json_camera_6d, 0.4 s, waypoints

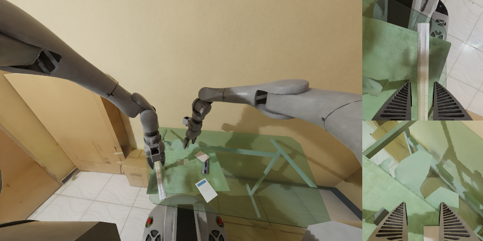R 56 176 759, -14 75 65, 79 -31 53, 74. L -136 265 610, 0 86 51, -95 17 -27, 49. Base. Camera 602, 0 -86 -51
{"right": {"position": [0.056, 0.176, 0.759], "rotation": [-0.597, -0.589, 0.545, 0.790, -0.312, 0.529], "gripper": 0.074}, "left": {"position": [-0.136, 0.265, 0.610], "rotation": [0.321, 0.484, -0.814, -0.947, 0.166, -0.274], "gripper": 0.049}, "base": [0.000, 0.000, 0.000]}

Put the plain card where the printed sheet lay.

{"right": {"position": [0.134, 0.204, 0.716], "rotation": [-0.620, -0.458, 0.638, 0.783, -0.308, 0.540], "gripper": 0.075}, "left": {"position": [-0.136, 0.265, 0.611], "rotation": [0.321, 0.484, -0.814, -0.947, 0.166, -0.274], "gripper": 0.050}, "base": [0.000, 0.000, 0.000]}
